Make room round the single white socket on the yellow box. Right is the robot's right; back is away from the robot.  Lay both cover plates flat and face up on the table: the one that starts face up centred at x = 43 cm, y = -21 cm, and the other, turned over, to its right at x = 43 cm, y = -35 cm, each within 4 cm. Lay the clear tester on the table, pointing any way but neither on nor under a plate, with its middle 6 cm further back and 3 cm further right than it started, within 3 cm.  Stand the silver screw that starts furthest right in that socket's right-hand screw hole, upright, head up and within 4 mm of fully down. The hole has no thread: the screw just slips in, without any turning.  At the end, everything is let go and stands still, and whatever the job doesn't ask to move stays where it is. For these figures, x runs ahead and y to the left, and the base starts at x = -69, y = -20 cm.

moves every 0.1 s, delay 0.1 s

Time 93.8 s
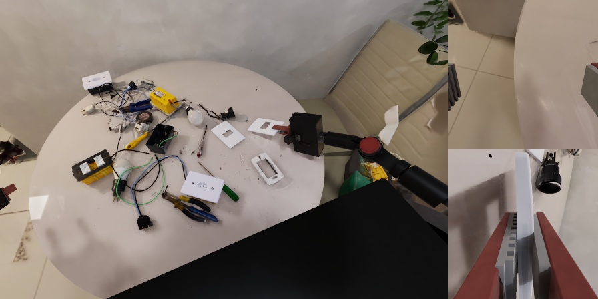C555 R545650380428541556467409525006e640612281 L347633309473566571593499536070e387630207 E478555

R499504499
R499504499
R500504500
R500503500
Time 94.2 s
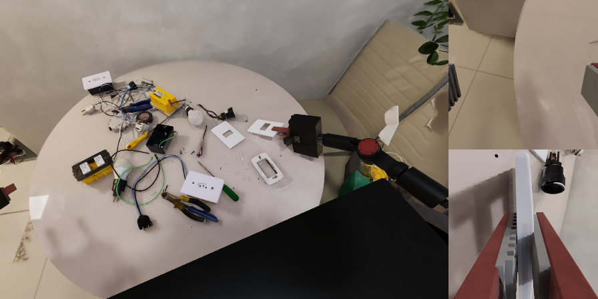C555 R545652380428541556467409525006e640612280 L347633309473566571593499536070e387630207 E478555

hold
hold
hold
hold
R499500500498500497540
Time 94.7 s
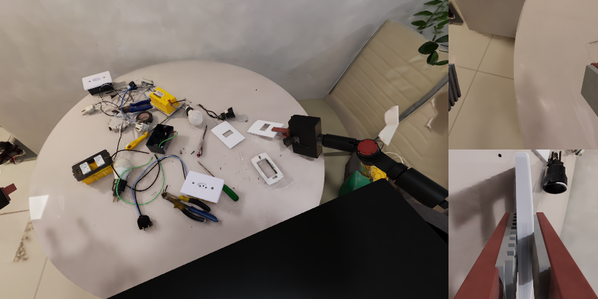C555 R545652380428541556467409525006e640612281 L347633309473566571593499536070e387630207 E478555

R499502500495500493540
R500502500495499492540
R501500503496499491540
R500501502495500492531
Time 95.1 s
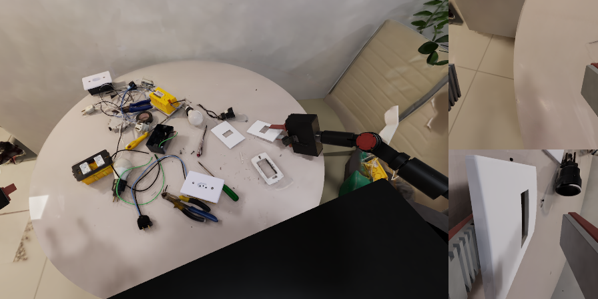C555 R544653379432553551459415533051e641609287 L347633309473566571593499536070e387630207 E478555

R500501502495500492519
R500501500495500492506
R500500501495500492500
R500501501495500492500
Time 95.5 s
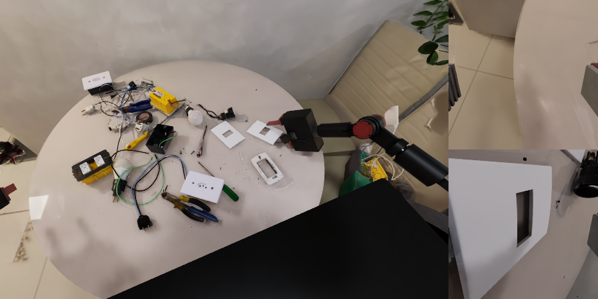C555 R545654379440565546449424540070e639609293 L347633309473566571593499536070e387630207 E478555

R499501501495500493500
R504500497497500496500
R509499494
R511500493
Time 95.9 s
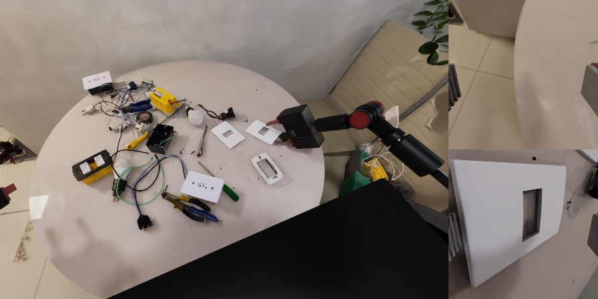C555 R545654378444571543444429543070e638608297 L347633309473566571593499536070e387630207 E478555

R512480491
R515461488
R517454489
R516454490
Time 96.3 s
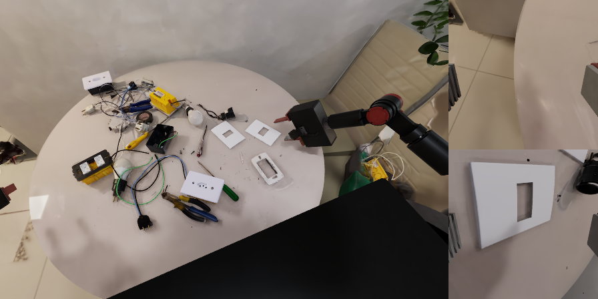C555 R551644374444571543444429543070e644602295 L347633309473566571593499536070e387630207 E478555

R509473494
R503494499
hold
hold
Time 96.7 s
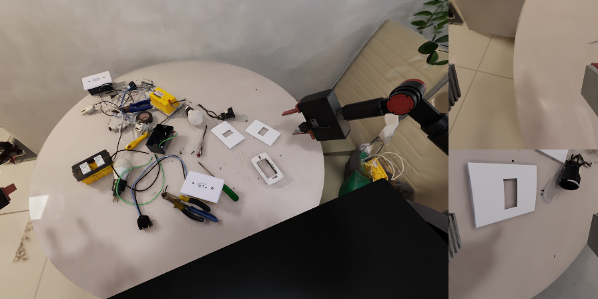C555 R554634372444570544444429543070e649596295 L347633309473566571593499536070e387630207 E478555

hold
hold
hold
hold
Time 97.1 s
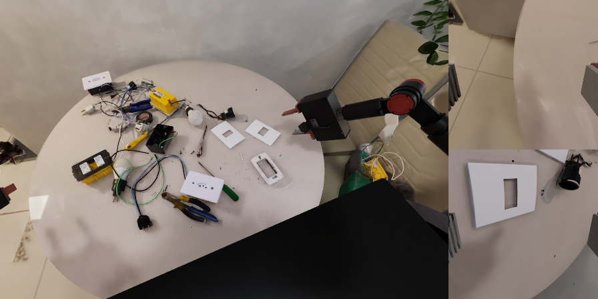C555 R554634372444570544444429543070e649596295 L347633309473566571593499536070e387630207 E478555

hold
hold
hold
hold
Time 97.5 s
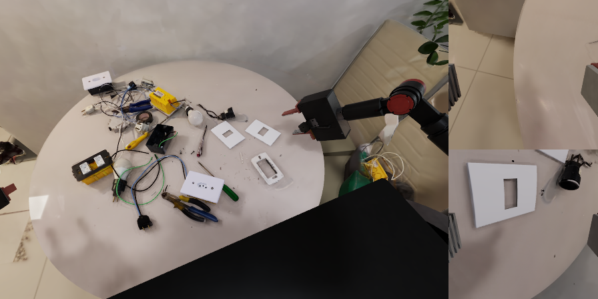C555 R554634372444570544444429543070e649596295 L347633309473566571593499536070e387630207 E478555

hold
hold
hold
hold
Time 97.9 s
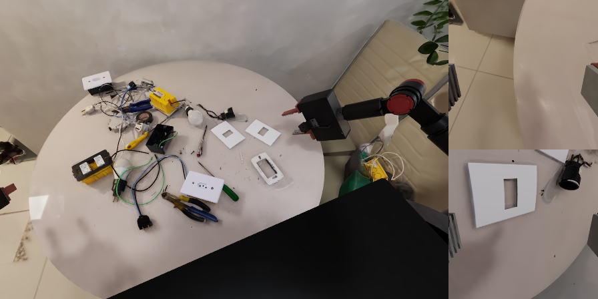C555 R554634372444570544444429543070e649596295 L347633309473566571593499536070e387630207 E478555

done
